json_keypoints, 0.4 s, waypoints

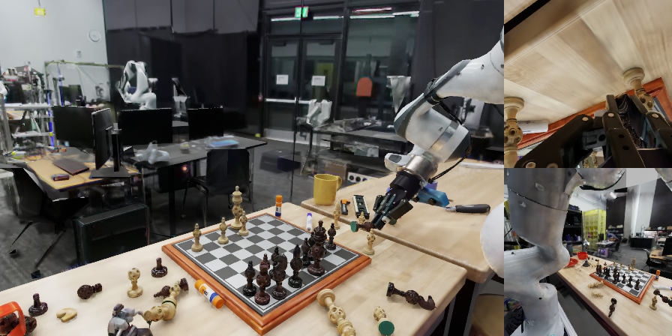R 416 -340 62, 18 63 -76, -84 50 22, 14. Camera 58 465 412, 72 -65 -24, -67 -74 3
{"arm": {"points": [394.7, -415.5, 153.0, 430.8, -348.7, 58.5, 402.0, -331.4, 65.9]}}

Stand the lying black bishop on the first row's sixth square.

{"arm": {"points": [412.3, -387.4, 216.8, 419.3, -315.3, 120.7, 409.8, -301.9, 132.1]}}
